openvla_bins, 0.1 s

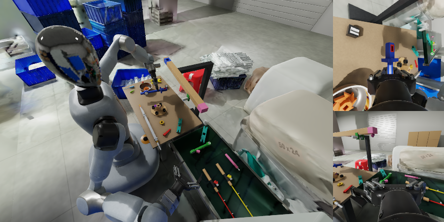R 138 289 681, 62 -39 68, 77 48 -42, 102. L -84 -199 1265, 27 96 11, 23 5 -97, 20. Camera 1304, 0 -65 -76

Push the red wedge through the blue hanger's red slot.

128 128 128 128 128 128 255 127 129 129 128 128 128 0
